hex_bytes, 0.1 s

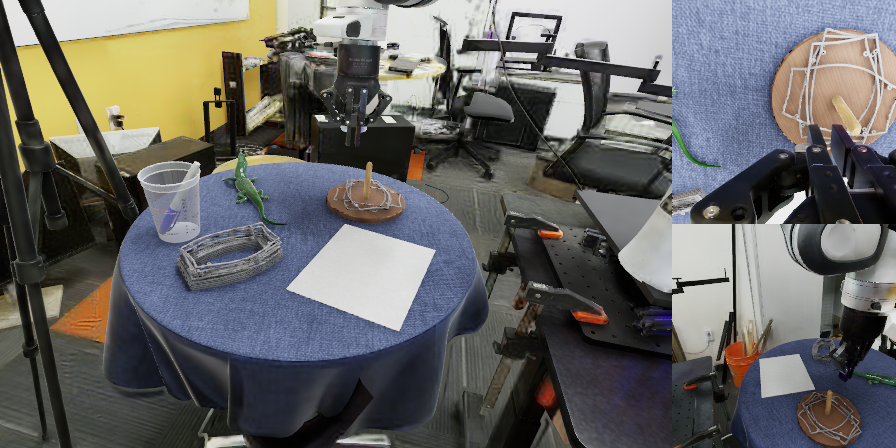R 47 246 726, 0 100 -9, 100 0 3, 14. Camera 378, 3 52 86, 100 -6 0

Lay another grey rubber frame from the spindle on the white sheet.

83E7FC8CB800800800D88
